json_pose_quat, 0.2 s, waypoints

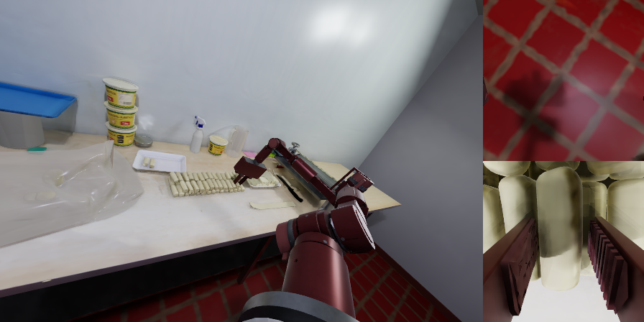R 397 -789 45, 28 10 -95, -58 -77 -26, 28. L 460 419 -392, 49 2 -87, 2 -100 -1, 92. Base. Head -64 40. Camera 199 -44 555, 26 -86 -44, -84 -42 33
{"right": {"position": [0.397, -0.789, 0.045], "rotation": [0.097, -0.934, 0.324, -0.117], "gripper": 0.028}, "left": {"position": [0.460, 0.419, -0.392], "rotation": [0.008, -0.967, -0.006, -0.256], "gripper": 0.092}, "base": [0.000, 0.000, 0.000], "head": [-1.111, 0.700]}

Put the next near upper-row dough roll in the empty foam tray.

{"right": {"position": [0.398, -0.790, 0.043], "rotation": [0.093, -0.933, 0.328, -0.114], "gripper": 0.023}, "left": {"gripper": 0.091}, "base": [0.000, 0.000, -0.001]}
